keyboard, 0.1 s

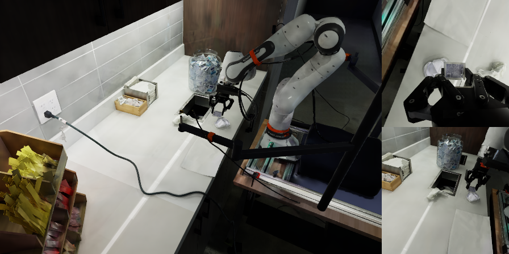R 162 838 1198, -20 96 -21, -98 -19 4, 54. Camera 928, 1 62 79, 100 -2 0

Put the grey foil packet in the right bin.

> d5 w14 i1 q1 x40
